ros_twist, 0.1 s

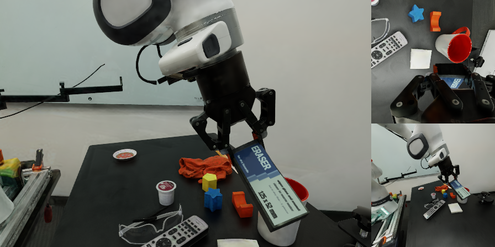R 523 -215 199, 35 -7 -93, 92 -17 36, 50. Camera 322 -488 346, 31 91 -28, 95 -32 0

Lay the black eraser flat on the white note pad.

twist: {linear: {x: -0.029, y: 0.001, z: -0.106}, angular: {x: -0.42, y: 0.23, z: 0.41}}
gripper: {position: 0.010}
